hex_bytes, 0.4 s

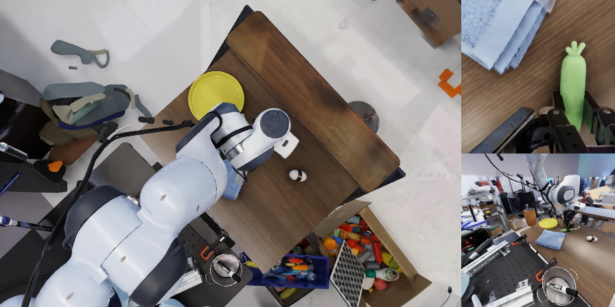R 102 1132 110, 0 100 0, -13 0 99, 20. Camera 1145, 0 100 5, 100 0 0

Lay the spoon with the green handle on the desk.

7FB80B80A800800800729
